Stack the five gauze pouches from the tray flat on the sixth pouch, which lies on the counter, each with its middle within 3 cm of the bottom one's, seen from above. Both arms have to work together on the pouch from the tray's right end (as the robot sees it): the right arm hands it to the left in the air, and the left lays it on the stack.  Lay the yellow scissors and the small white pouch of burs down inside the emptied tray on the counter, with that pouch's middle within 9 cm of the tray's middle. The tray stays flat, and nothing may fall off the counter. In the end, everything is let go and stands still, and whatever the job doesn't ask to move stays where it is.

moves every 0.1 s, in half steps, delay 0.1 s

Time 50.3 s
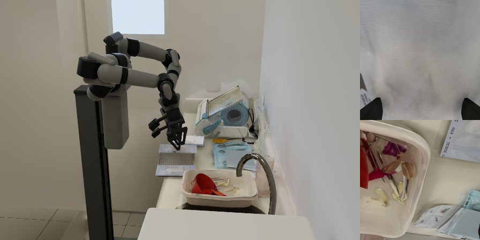C520 R504653610526596505483500599089e419574595 L502689675524597500504499600056e488595754

L519486568
L521488568500504498500
L521490568500504498500
L519490566498506498500
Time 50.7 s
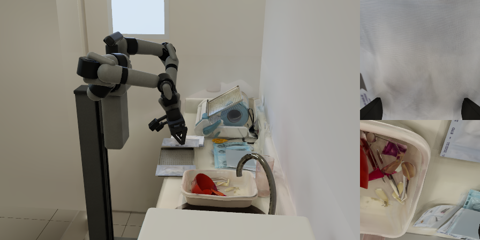C520 R504653610526596505483500599089e419574595 L505687689524597499506500600056e483588764

L519494568
L521496568500504496500
L519498568500506496500
L517498567
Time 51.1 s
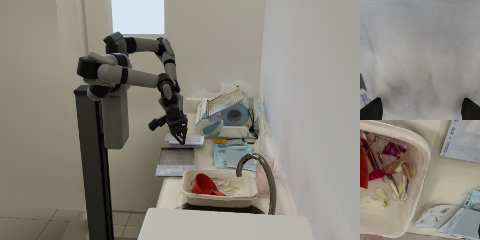C520 R504653610526596505483500599089e419574595 L507687703524597498510500599056e476583772

L520500564500504498500
L520504556
L515506549500504498500
L510504535
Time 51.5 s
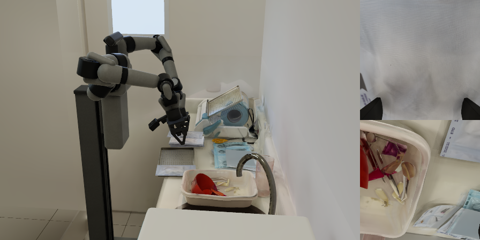C520 R504653610526596505483500599089e419574595 L511688715524597497512500599056e471580777

L508510521
L505516512
L503518508
L498520504
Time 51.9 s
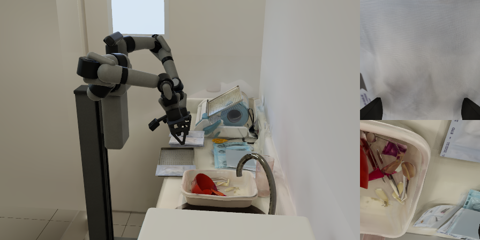C520 R504653610526596505483500599089e419574595 L512689720525597497513499599056e469580778

L500516502
L502512500
L502508498
L502510498
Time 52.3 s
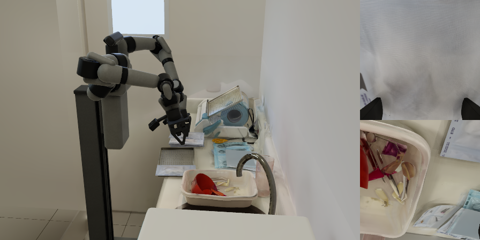C520 R504653610526596505483500599089e419574595 L512692721525597498513499599056e470581778

L500512496
L500514496
L499510494
L500504496
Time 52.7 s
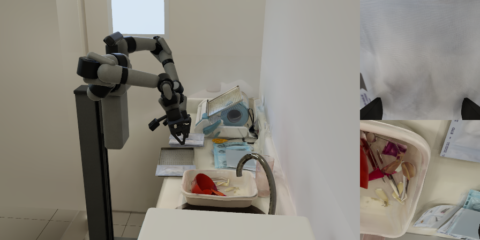C520 R504653610526596505483500599089e419574595 L512693721525597498513499599056e470582778

L500502496
L502502496
L502502496
L502502496
hold
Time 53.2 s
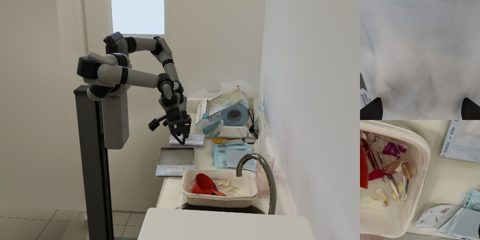C520 R504653610526596505483500599089e419574595 L512694721525597497513499599056e471583778

hold
hold
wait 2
R497506506498502504492 L500500500500502500527
R495514513499502506492 L500500500500502500527
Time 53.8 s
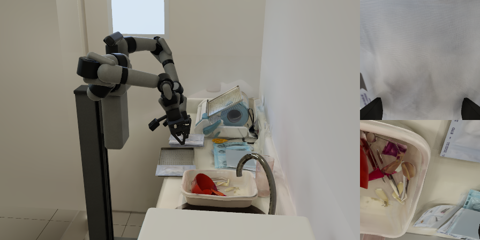C520 R504653610526597504484500599087e419574595 L512694721525597497514500599061e471582778

R492524525501504508495 L498476500500500500517
R491532531501506508500 L496454500
R487536535499506510500 L499434492502514498500
R490534537499506510500 L507426487505528493500
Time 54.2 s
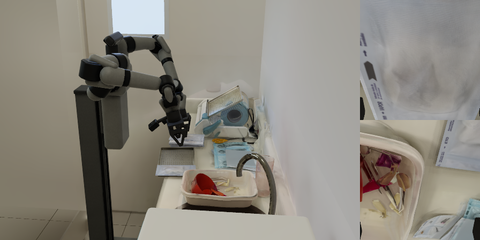C520 R502657614521598502488500599081e422576594 L511690720524597496516500599082e469580778

R488536537501506512500 L510444479505534491500
R488536537501506512500 L516460474505536489500
R487538535501506512500 L510472475505538491500
R487538535501506510500 L507474473505538491500
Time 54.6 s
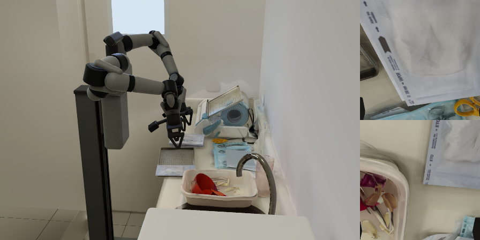C520 R500664621514599501492500600081e425581593 L511681717527596494538495592082e467574777

R489538533501506510500 L512474475505536491500
R489536535501506510500 L511474473505538491500
R491538535501506510500 L512474475505538491500
R489540533501506510500 L512474475505536491500
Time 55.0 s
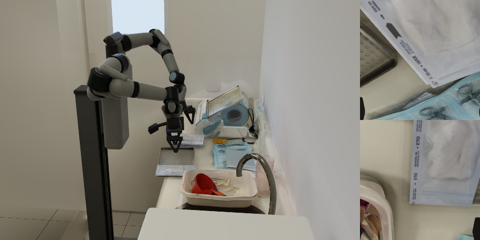C520 R498670627507600500496500600081e429585592 L513677713530595489561490579082e468572774

R489542529501506508500 L512474475507536491500
R489542527501506508500 L511474473507538489500
R490544525501504506500 L511474473505538489500
R492546525501502506500 L510476475505536491500
